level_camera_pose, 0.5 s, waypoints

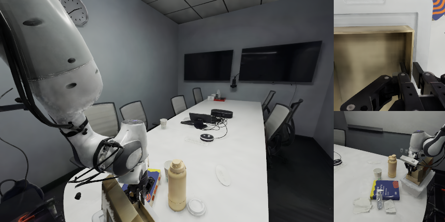R -112 494 417, 0 100 0, 78 0 62, 15. Camera 653, 0 27 96, 100 1 0
R472624354500600500578500562015

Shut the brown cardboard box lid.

R472611354500600500579500561022
